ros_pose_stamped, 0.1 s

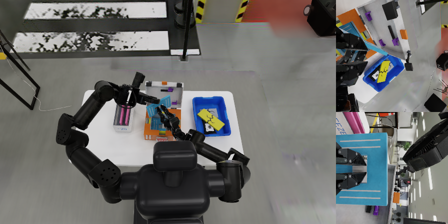R 520 41 235, 88 48 -3, 48 -87 7, 14. L 500 57 353, 31 -64 -70, -63 -69 35, 25. Camera -129 30 1339, 49 -3 -87, -3 -100 2
right_pose: {position: {x: 0.5204, y: 0.0410, z: 0.2349}, orientation: {x: -0.688, y: -0.202, z: -0.681, w: 0.148}}
right_gripper: {position: 0.0141}
left_pose: {position: {x: 0.4996, y: 0.0573, z: 0.3526}, orientation: {x: 0.881, y: -0.274, z: 0.264, w: 0.281}}
left_gripper: {position: 0.0250}

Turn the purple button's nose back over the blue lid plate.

right_pose: {position: {x: 0.5321, y: 0.0318, z: 0.2284}, orientation: {x: -0.711, y: -0.100, z: -0.692, w: 0.074}}
right_gripper: {position: 0.0000}
left_pose: {position: {x: 0.5180, y: 0.0466, z: 0.3458}, orientation: {x: 0.862, y: -0.186, z: 0.254, w: 0.398}}
left_gripper: {position: 0.0235}
